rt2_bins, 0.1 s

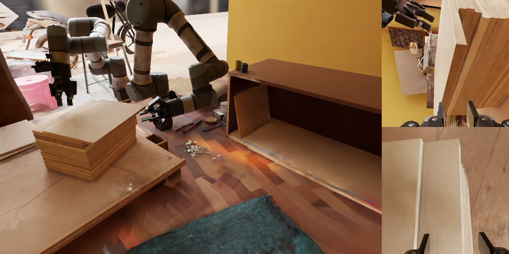R 536 409 237, 23 32 -92, 50 -85 -17, 61. L 303 671 197, 92 -38 -13, -15 -3 -99, 31. Camera 666 1462 614, -53 -69 -49, -78 63 -3

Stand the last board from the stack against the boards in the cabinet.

0 128 128 128 128 128 128 80 133 125 128 129 124 124 165
